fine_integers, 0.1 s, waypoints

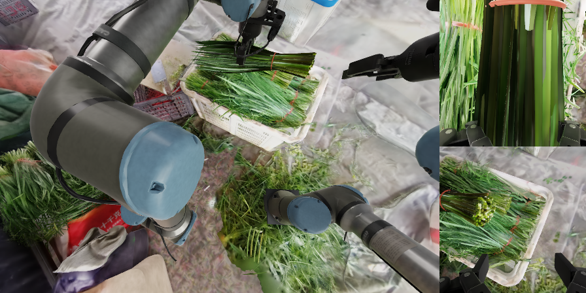R 378 -357 630, 50 2 -86, 0 -100 -2, 87. L 573 -70 491, 0 0 -100, -93 36 0, 75. Camera 77 2 942, 28 3 -96, 4 -100 -2
37844,-35676,62985,-30134,165,-8120,8693,57348,-7008,49102,17698,-25915,43,7463

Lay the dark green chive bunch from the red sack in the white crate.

37846,-35680,62986,-30135,166,-8121,8702,55130,-11307,49102,17572,-26012,31,3525
